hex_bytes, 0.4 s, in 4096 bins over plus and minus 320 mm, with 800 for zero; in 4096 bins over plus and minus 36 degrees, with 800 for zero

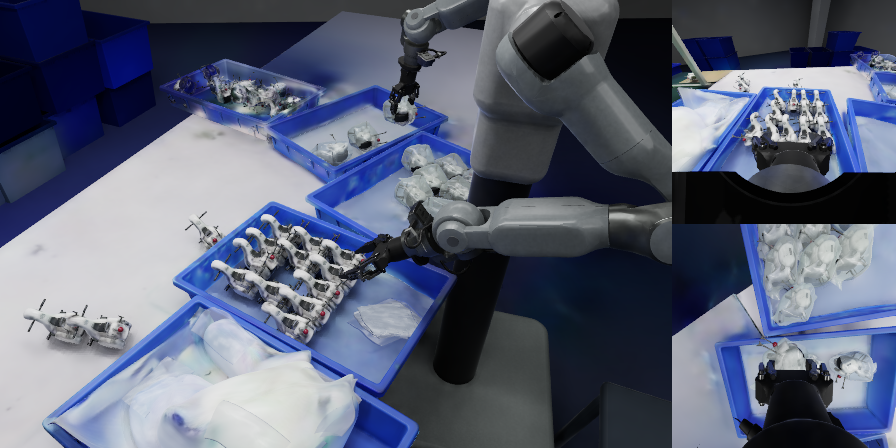R 225 777 1585, -8 99 10, -80 0 -60, 64. L 37 773 838, -72 61 32, 42 1 91, 89. Camera 923, 1 62 79, 100 -1 0

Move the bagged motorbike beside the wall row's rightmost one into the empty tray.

7147478338028007FDBF4800800800800800800000
